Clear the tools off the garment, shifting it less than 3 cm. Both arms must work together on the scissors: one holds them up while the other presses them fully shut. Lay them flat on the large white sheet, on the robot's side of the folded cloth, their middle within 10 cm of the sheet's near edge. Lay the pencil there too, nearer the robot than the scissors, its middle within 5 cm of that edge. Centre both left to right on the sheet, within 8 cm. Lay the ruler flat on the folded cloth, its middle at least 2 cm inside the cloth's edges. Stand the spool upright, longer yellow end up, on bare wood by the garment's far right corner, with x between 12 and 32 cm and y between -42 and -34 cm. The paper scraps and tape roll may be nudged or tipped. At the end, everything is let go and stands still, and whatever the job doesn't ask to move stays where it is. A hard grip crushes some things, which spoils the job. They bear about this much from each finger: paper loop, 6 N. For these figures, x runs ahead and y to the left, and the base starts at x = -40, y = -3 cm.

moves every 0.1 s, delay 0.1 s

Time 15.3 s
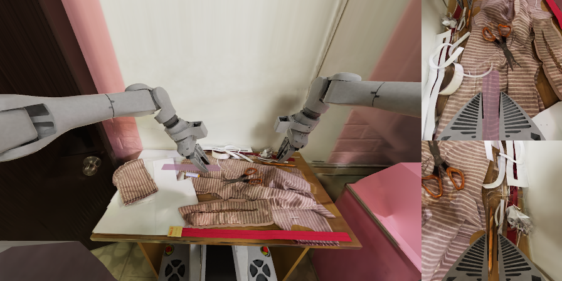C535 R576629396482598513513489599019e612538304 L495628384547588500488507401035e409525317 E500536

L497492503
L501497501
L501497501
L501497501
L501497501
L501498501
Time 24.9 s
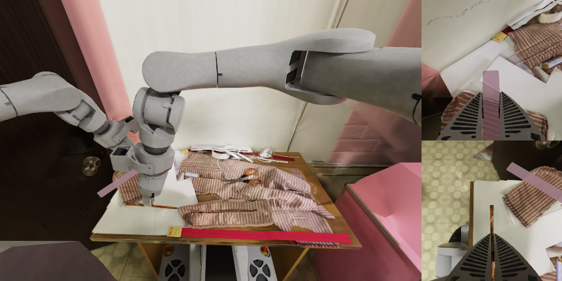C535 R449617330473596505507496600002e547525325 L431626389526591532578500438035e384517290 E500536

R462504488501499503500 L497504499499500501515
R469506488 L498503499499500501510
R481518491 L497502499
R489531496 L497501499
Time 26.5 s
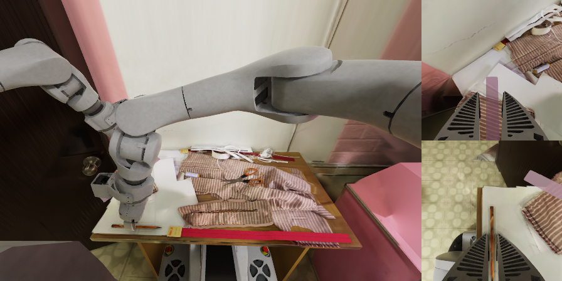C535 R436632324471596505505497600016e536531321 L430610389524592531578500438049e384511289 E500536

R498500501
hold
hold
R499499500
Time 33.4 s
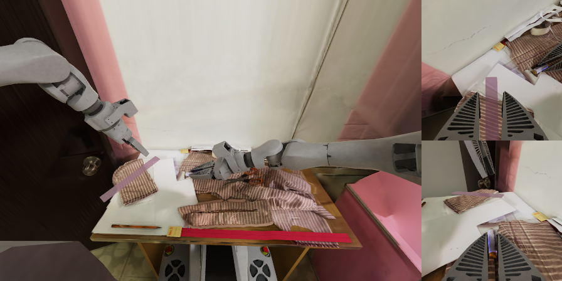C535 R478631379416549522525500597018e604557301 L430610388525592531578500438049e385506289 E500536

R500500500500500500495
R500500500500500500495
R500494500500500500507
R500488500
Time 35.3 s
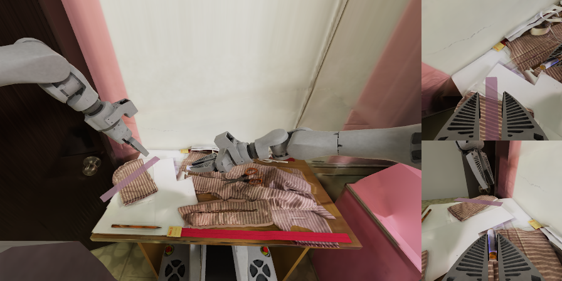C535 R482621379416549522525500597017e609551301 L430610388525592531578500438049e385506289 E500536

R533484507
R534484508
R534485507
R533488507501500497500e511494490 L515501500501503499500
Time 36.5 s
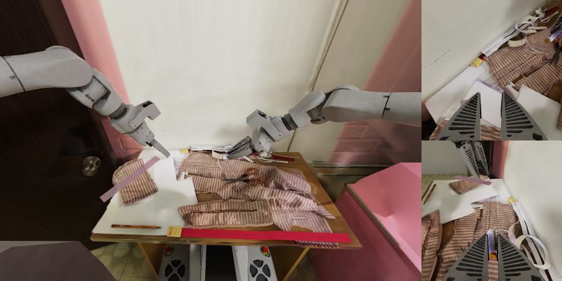C535 R519612385432571517520495598017e618537297 L454611388533589532570499428044e387508295 E500536

R528501506499498487500 L539503497501506498495
R530501506500498486500e494493510 L540502497502506498495
R529501505500498486500e494494509 L539502497502506498500
R527503502499498487500 L539503497501506498495
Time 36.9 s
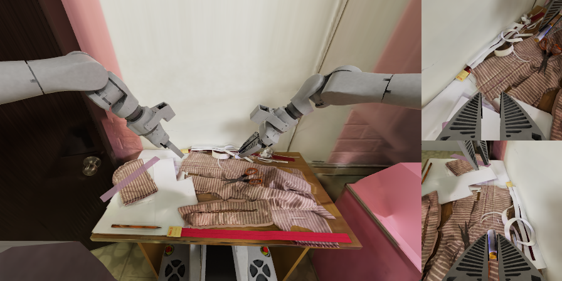C535 R532612387448584515515492599017e616532302 L470612387539587531564499423039e391510300 E500536

R528503504499497486500 L540503497501506497495
R528501506499498486500 L539502498501506497500
R528500506499498487500 L538503498501506498500
R529500505500497486500 L539503498502506498500
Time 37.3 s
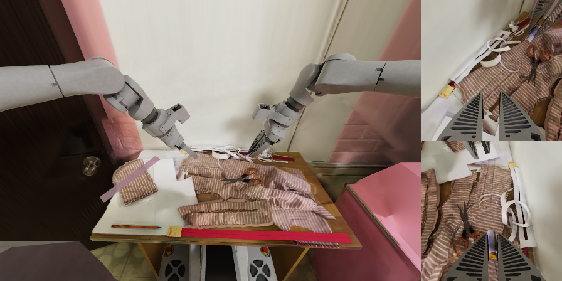C535 R542613388462592512511492599017e614529305 L483612387543585529558499419035e394511304 E500536

R528500506500497486500 L538502498502506498500
R527499506499498487500 L538502498501506498495
R529500506499498486500 L539503499501506498495e514514515
R528500506500498486500 L537503499502506498500e514516513
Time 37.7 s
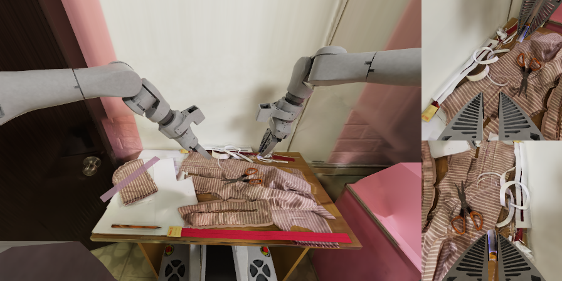C535 R554614390480598510506491599017e610524309 L498612387548583528552499414031e400514310 E500536

R528499506500498487500 L536509493500506498495
R529499505499497486500 L538506495501506498495
R528499505499497487500 L538502498502506498500
R527499506500498487500e489482509 L538503497501506498500
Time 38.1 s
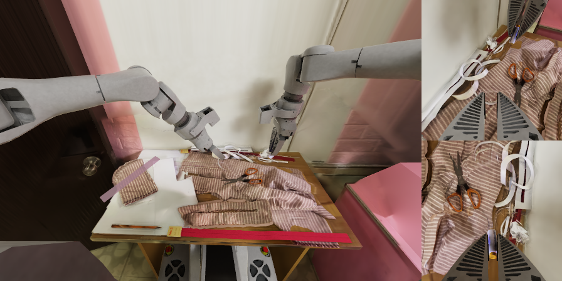C535 R565614391499600508500492600017e606520313 L513613386553581526545499411025e406518315 E500536

R530500506500498486500e487480509 L538504497501506498500
R526494510501497487500 L537504497502506498500e519514511
R527496509500497486500 L538505496502506498495e520515511
R529499506499497486500 L539507494500506498495
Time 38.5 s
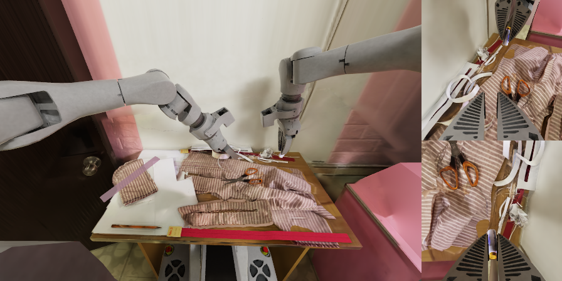C535 R578614393520598507495493600017e601514316 L528614385557578524537501407023e414522320 E500536

R527499505500497487500e485487508 L538506495501506498500
R527500505500497486500e482486509 L529517497501505498500
R526497510500497484500 L522529496500503499500
R521499508500497487500 L515529497500502499500
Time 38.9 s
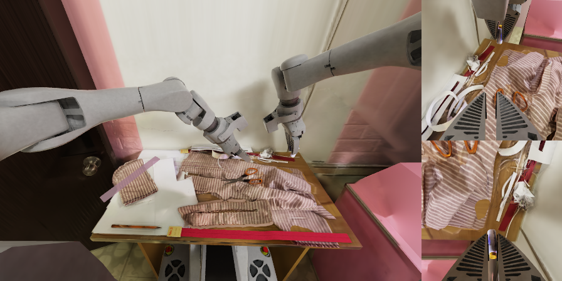C535 R589615394537593507491496600017e596511319 L539618385560577521532501405021e421525323 E500536

R521507504499498489500 L509515497e506515500
R522513502499498490500e485501507 L503506497e502509499
R517513501499499493500e486499506 L501503497
R505509504500498497500 L501503497
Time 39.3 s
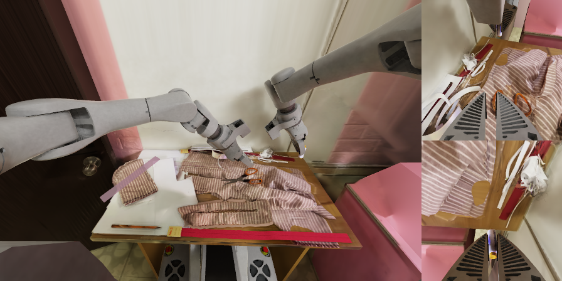C535 R598618395550586507489498599017e591512322 L542623385562576521531501405021e423529324 E500536

R502511503 L501503497
R502515499 L500503497
R502514499 L499502498
R502511499e493500503
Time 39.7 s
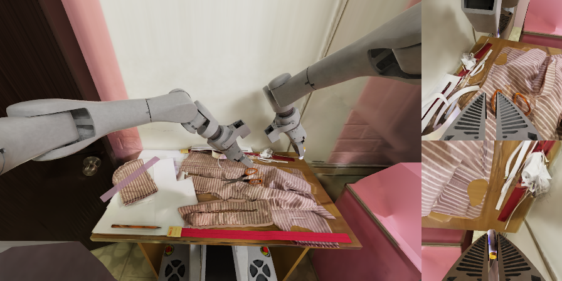C535 R598622397551586508488498599017e588513323 L542624384561576521531501405021e423530324 E500536

R501509499e492497503
R499504503
R500504502
R502506500
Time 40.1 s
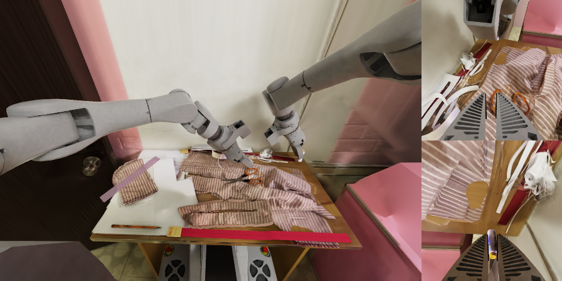C535 R598625397551586508488498599017e586513323 L542624384561576520531501405021e423530324 E500536

R502508499
R502506499
R501504499
R501502499e496497501
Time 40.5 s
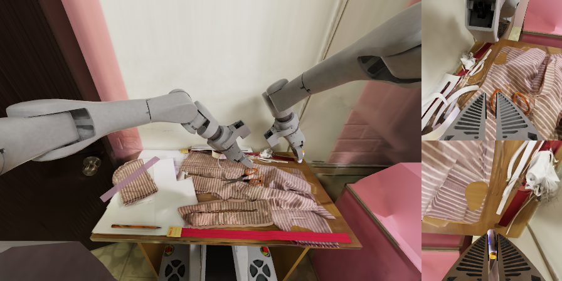C535 R599626397551586508488498599017e586514324 L542624384561576520531501405021e423530324 E500536

R501502499e496497501
R500499502
hold
hold
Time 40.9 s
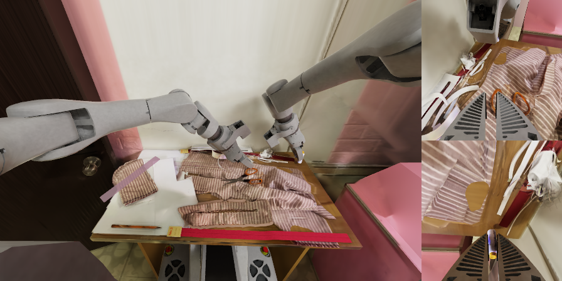C535 R599627396551586508488498599017e586514324 L542624384561576520531501405021e423530324 E500536

hold
hold
R500502500
R501504500
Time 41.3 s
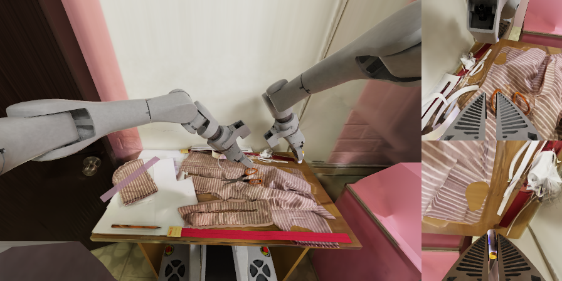C535 R599627397551586508487498599017e585514324 L542624384561576520531501405021e423530324 E500536

R500505500
R500505499
R500505499
R500505499
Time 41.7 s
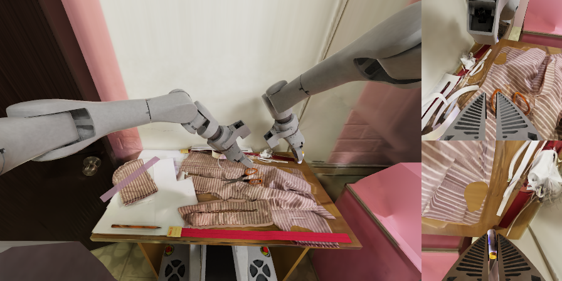C535 R599628397551586508487498599017e585515324 L542624384561576520531501405021e423530324 E500536

R500505499
R499505499e495499502
R499505499e494498502
R500500500
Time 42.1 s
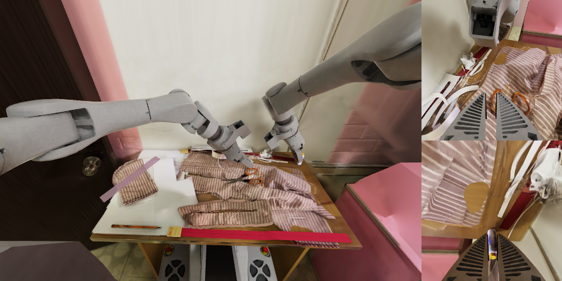C534 R599629396551585508488498599017e585515324 L542624384561576520531501405021e423530324 E500536

hold
hold
hold
R501501499500501500529
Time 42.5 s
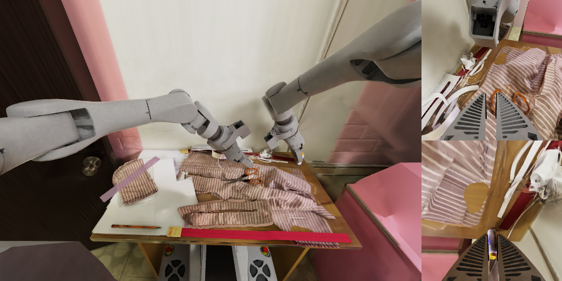C534 R599629396551586508487498599017e584514324 L542624384561576520531501405021e423530324 E500536

R500501500500501500529
R501500500500500500517
hold
hold
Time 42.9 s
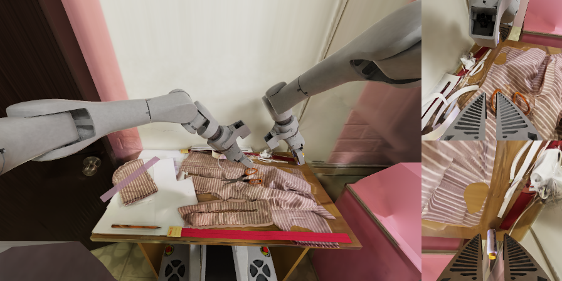C534 R599629396551586508488498599045e584514324 L542624384561576520531501405021e423530324 E500536

hold
hold
R500492501
R500485501
R500471500
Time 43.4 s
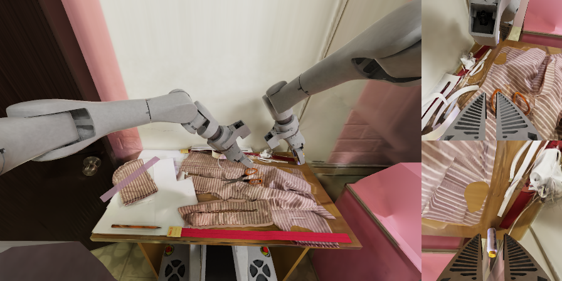C534 R599627397551586508488498599045e585511324 L542624384561576520531501405021e423530324 E500536

R500461499
R503458497
R507460493
R505476494
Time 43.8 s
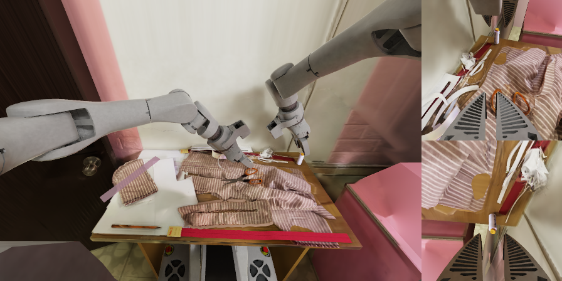C534 R600614395551585508487498599045e587503322 L542624384561576520531501405021e423530324 E500536

R501491498
hold
hold
hold
hold
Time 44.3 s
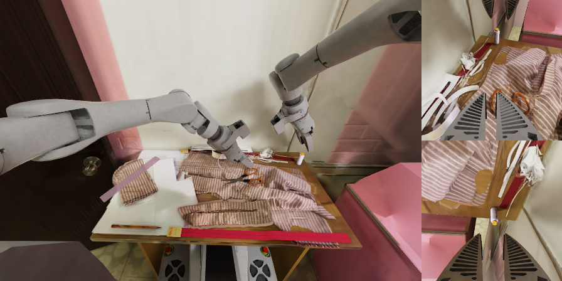C534 R601609395551586508488498599045e588499321 L542624384561576520531501405021e423530324 E500536

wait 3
L500502501500500500495
L500505501500501501495
L501506501
L502503500
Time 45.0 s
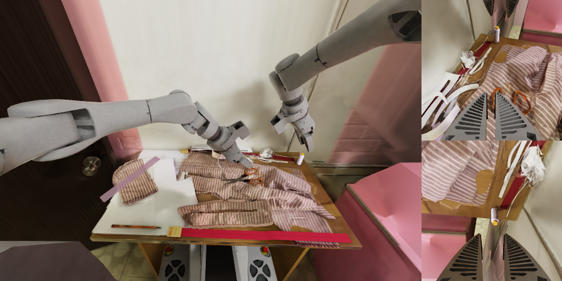C534 R601609394551586508488498599045e588499321 L541626384561577520530501405016e424530324 E500536

L502503501
L501505501500501499500
L501506500500502500500
L501504501
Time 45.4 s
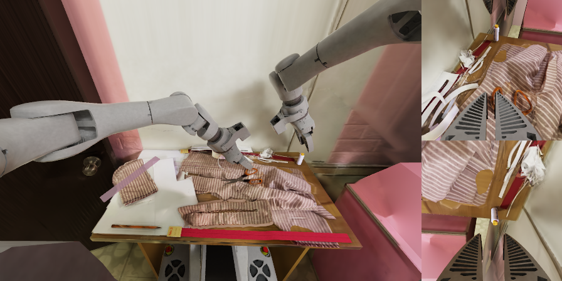C534 R601609394551586508488498599045e588499321 L542627384561577519529501404016e424530324 E500536

L502503501
L502502501
L502503501
L502504500
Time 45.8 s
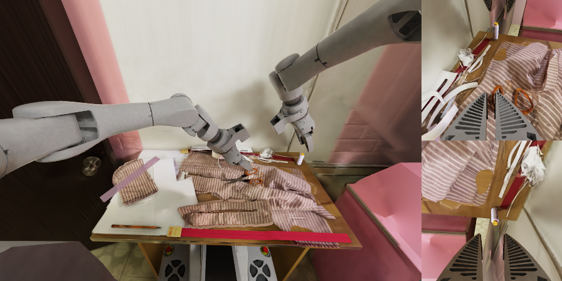C534 R601609394551586508488498599045e588499321 L542628384561577519528501404016e425531324 E500536

L501504500
L501504500
L501505500
L501505500
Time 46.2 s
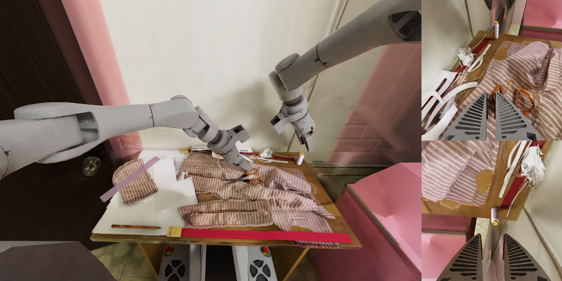C534 R601609394551586508488498599045e588499321 L542629384561577519528501404016e425531324 E500536

L500500500
L500500500
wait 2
L500501500500500500493
L500501500500500500493
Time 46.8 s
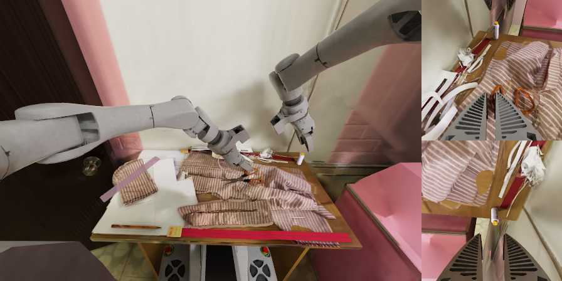C534 R601609394551586508488498599045e588499321 L542630384561577519528501404014e425532324 E500536

L500501500500500500490
L500501500500500500492
L500501500500500500494
L500500500500500500495
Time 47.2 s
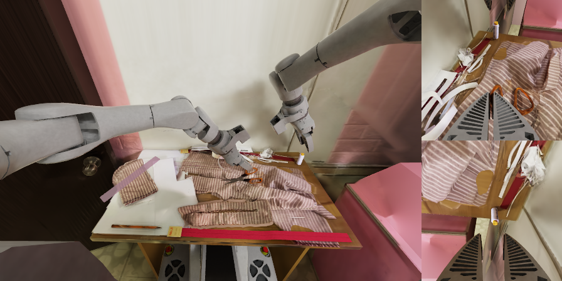C534 R601609394551586508488498599045e588499321 L542630384561577519528501404006e425531324 E500536

L500500500500500500495
L500495500
L500490500
L500479500
L501469502
L501477503
L500490503
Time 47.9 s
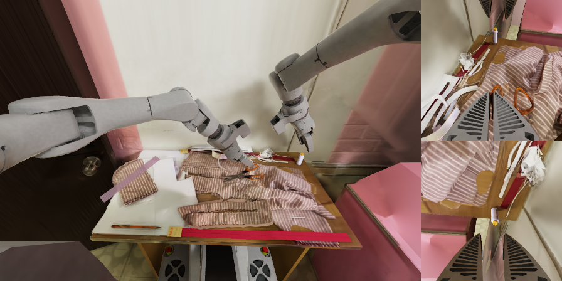C534 R601609394551586508488498599045e588499321 L542623384561577519528501404006e424528324 E500536

L500496501
L500496501
L501496501
L501496501
L501497501
hold
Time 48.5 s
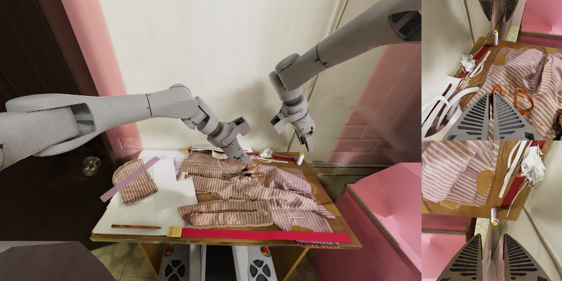C534 R601609394551586508488498599045e588498321 L542621384561577519528501404006e424527324 E500536

hold
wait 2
R487501493500501505496 L488491498
R473501486499502510500 L476482495
R470499486500502511500 L472480495
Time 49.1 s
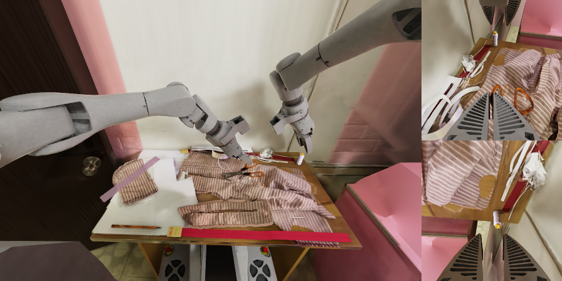C534 R596610391545589506489499599041e591497319 L538618383561577519528501404006e420526323 E500536

R471499486501501512495 L469485494500502500494
R469499485500501513495 L466489492499505500494
R470499486500502512500 L466491495500505500494
R470500486500502512496 L466494496500507499494e477497485
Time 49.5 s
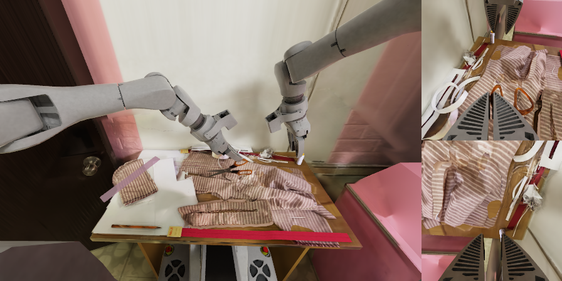C535 R585610385531595505491498600035e596495316 L527613380562577515524500403006e411522319 E500536

R469500485500502512500 L464497494500509499494e479499485
R471499486500502511500 L465501493499508499494
R470499486500501512496 L465502493499508499494
R469499485500501513500 L463500495500509499494
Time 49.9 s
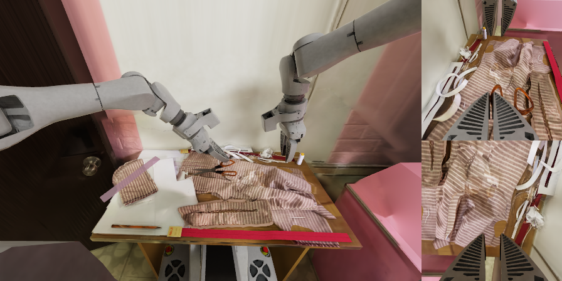C534 R572611378515599504494497600030e601494312 L514611376565576506512498401006e403520313 E500536

R469499486500502512500 L464500495500508500494
R468500486500502512495 L479501498500504500494
R468500485500501512495 L493501501
R471500485500501512500 L499502500
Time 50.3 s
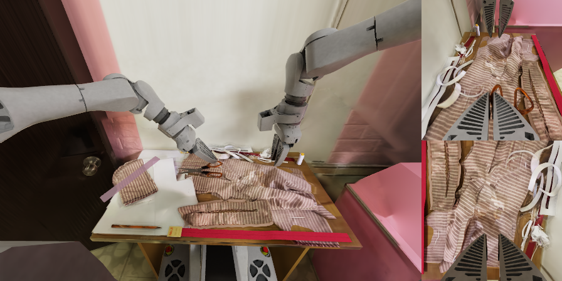C534 R559611372498600503497497600022e608496308 L504611375566575501504498400006e399519310 E500536

R469500485500501512496 L499502500
R467500484500502513500 L499502499
R468501485500501512500e516519489 L499503499
R469501485499501512495e516522489
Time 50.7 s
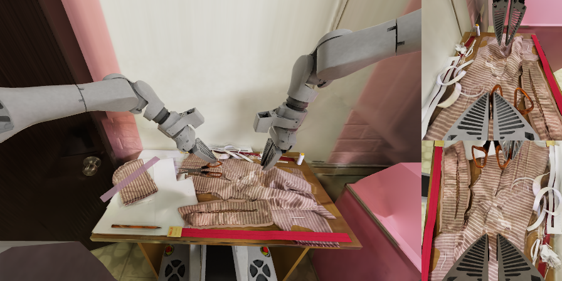C534 R544610365479598503499496600016e614501303 L504611375566575501503498400006e399519310 E500536

R471504482499502512495
R471503482499502512500
R469501483499501513500
R467500484499502513500
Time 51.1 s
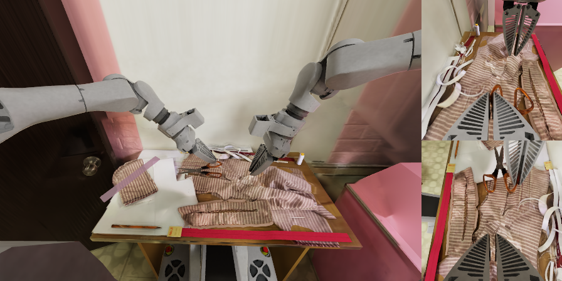C534 R534611359465594503502498600011e619507299 L503611375566575501503498400006e399519310 E500536

R468500484500502512500
R468501485500501513495
R466501485499501514495
R469501486499502513500e507524489
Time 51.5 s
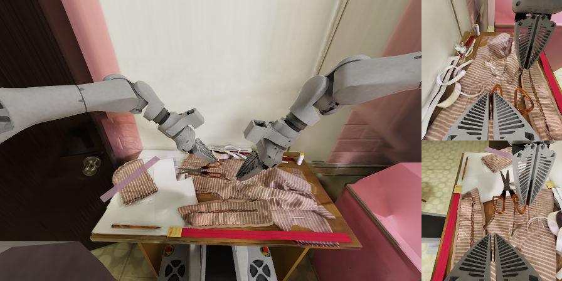C534 R521611352449586503504499600003e622513295 L503611375566575501503498400006e399519310 E500536

R468502489500501508500e501520499
R468507490499501505500
R470508491499500503500
R482505494
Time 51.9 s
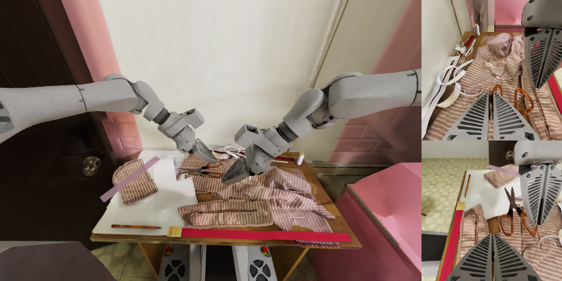C534 R508612349440580504506500600001e622519295 L503611375566575501503498400006e399519310 E500536

R483502498
R482502501
R484503501
R487504501
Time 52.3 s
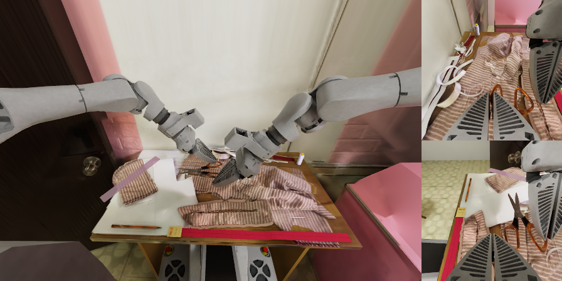C534 R500613348438579504505500600001e619520300 L503611375566575501503498400006e399519310 E500536

R490503502
R493503502
R494502502
R495502501
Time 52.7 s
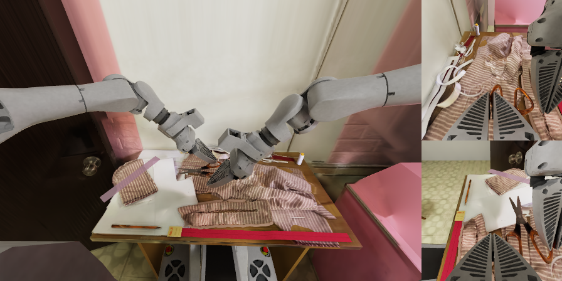C534 R497613348438579503505500600001e617520303 L503611375566575501503498400006e399519310 E500536

R495502502e497506503
R495502502e497506503
R496504501
R498502502
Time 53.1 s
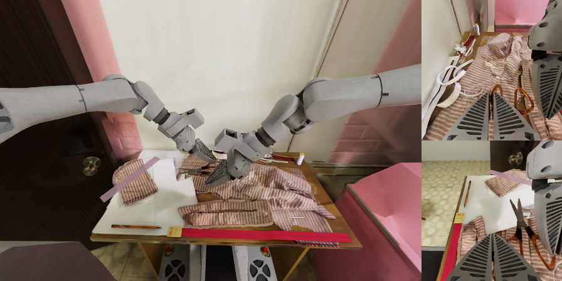C534 R495614348438579503505500600001e616521304 L503611375566575501503498400006e399519310 E500536

R499501502
hold
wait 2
R500500502
hold
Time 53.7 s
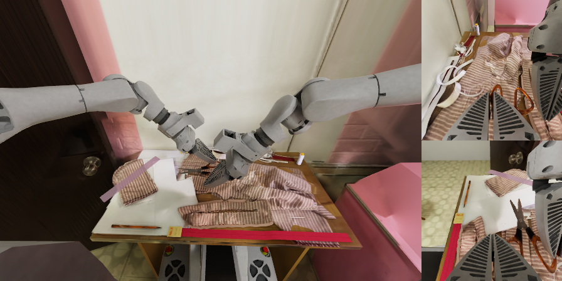C534 R494614348439579504505500600001e615521304 L503611375566575501503498400006e399519310 E500536

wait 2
R502500502
R503500503
R504500504
R503500504
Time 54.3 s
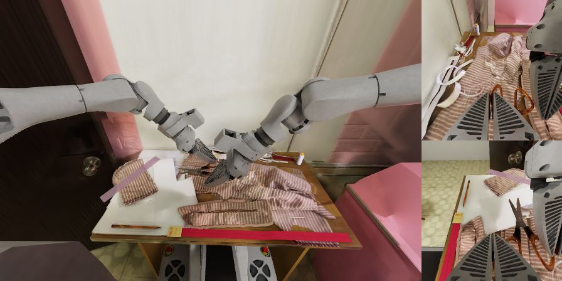C534 R495614349439579504506500600001e615521304 L503611375566576501503498400006e399519310 E500536

R503500504
R503500504
R503500504
R502500503
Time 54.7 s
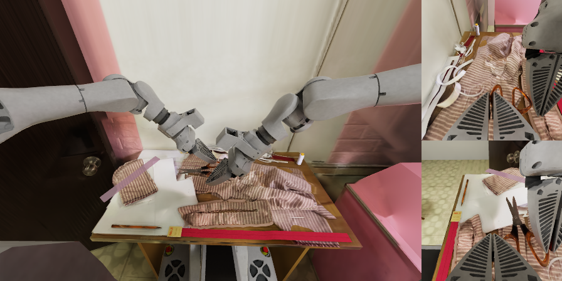C534 R497614351439579504506500600001e616522304 L503611375566576501503498400006e399519310 E500536

R503500503
R503500504
R503500504
R503500503500500501500
